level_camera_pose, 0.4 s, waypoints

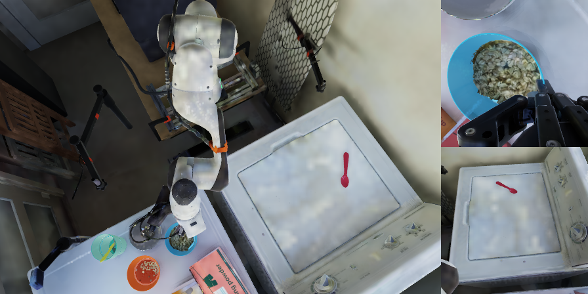R -127 1097 46, -10 97 -20, 29 22 93, 3. Camera 1158, 0 95 30, 100 0 0
R468774262490597480529522593003

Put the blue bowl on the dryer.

R467778258491597476528525593000
